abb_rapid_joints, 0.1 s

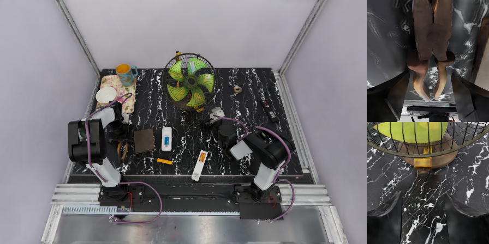R joints 37 101 23 73 12 1, 350 -81 91, 90 42 -9, 42 -91 1, 60. L joints 6 99 56 -49 0 6, 239 336 14, -2 0 -100, 0 -100 0, 66. Camera -176 9 951, 51 2 -86, 1 -100 -2
T_ROB_R: MoveAbsJ [36.9,101.4,22.5,72.9,12.0,1.1], vmax, fine, tool0;
T_ROB_R: g_MoveTo 60.1;
T_ROB_L: MoveAbsJ [5.8,98.5,56.0,-48.7,-0.4,5.8], vmax, fine, tool0;
T_ROB_L: g_MoveTo 65.8;

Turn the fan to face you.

T_ROB_R: MoveAbsJ [36.9,101.5,22.3,72.8,11.8,0.9], vmax, fine, tool0;
T_ROB_R: g_MoveTo 59.5;
T_ROB_L: MoveAbsJ [5.6,96.1,60.2,-55.8,-0.2,5.9], vmax, fine, tool0;
T_ROB_L: g_MoveTo 66.5;
